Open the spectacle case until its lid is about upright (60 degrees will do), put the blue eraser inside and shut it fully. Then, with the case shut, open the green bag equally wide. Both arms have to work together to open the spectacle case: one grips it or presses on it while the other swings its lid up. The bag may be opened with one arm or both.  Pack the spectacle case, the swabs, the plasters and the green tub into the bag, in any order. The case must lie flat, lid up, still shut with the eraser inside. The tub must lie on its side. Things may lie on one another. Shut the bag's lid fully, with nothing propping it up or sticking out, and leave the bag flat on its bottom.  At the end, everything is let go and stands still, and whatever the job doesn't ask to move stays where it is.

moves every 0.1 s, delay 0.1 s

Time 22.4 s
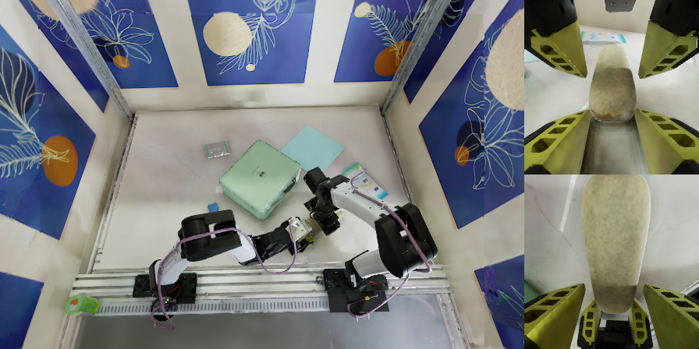C560 R546738339499600501550501413072 L538743332579540548552500414056

R503502500500499500490 L498503500
R503502500500500500495 L499502500
R502502500 L499502500
R502502500 L499502499
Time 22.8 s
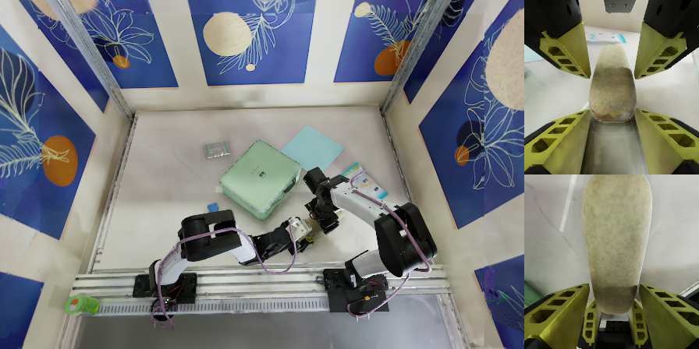C560 R546738339500600500550501413062 L538743332579540548552500414056

R502502500
R503502499500500500493
R504502497499500499493
R505500494494500496494
R507498491489500493495
R508494489481500489495
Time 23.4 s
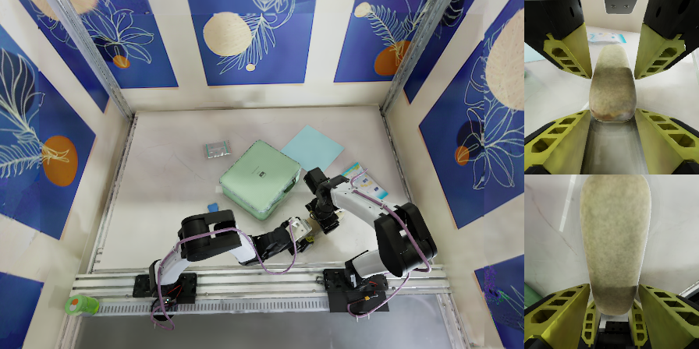C560 R546738339500600499550499413060 L538743332579540548552500414056

R509491487474500485505
R508489489471500482500
R507488491470499481500
R504491495475499484500
